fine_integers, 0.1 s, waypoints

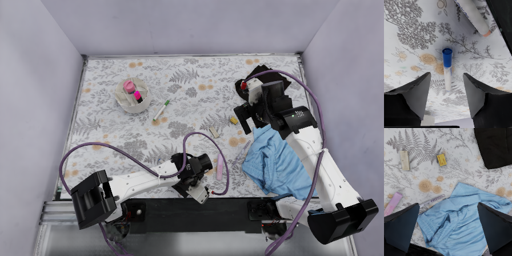R 319 -215 191, 54 18 -82, 49 -86 12, 93. L 140 69 40, -1 0 -100, -76 64 1, 54. Camera 4 9 896, 37 0 -93, -1 -100 -1
31946,-21489,19142,-28583,-8102,-9194,9303,13981,6948,4007,13231,-28451,-111,5372

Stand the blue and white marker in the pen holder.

31961,-21468,19177,-28574,-8116,-9216,9302,13576,6778,2827,13432,-28393,-278,5372
